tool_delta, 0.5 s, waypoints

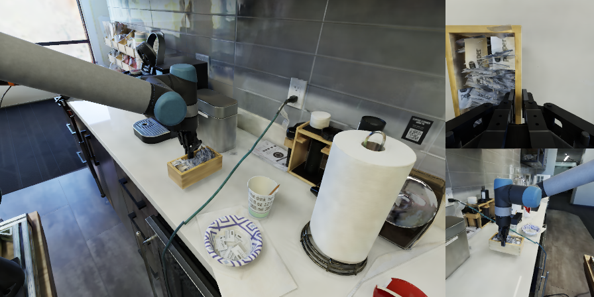R -113 454 684, 0 100 0, -67 0 74, 9. Camera 552, 1 53 85, 100 -2 0

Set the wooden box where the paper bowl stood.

R441571529500500500491
